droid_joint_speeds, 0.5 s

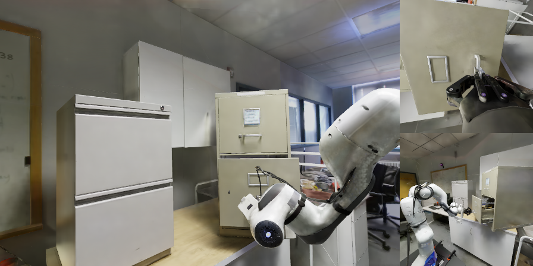R joints -9 -9 6 -144 -117 126 50, 575 -194 219, 64 -75 -16, -11 12 -99, 11. Camera 46 512 526, 80 -60 3, -59 -80 -3

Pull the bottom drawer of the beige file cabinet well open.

[0.17, -0.30, 0.16, -0.27, 0.34, -0.12, -0.09, 1.00]
